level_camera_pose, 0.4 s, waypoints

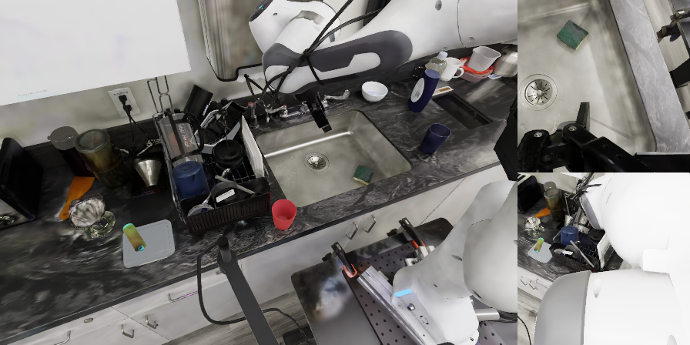R 187 511 601, 53 85 2, 8 -3 -100, 88. Camera 810, 0 78 63, 100 0 0
R547628400553585502508497400088

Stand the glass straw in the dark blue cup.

R507621382538592504516498401088
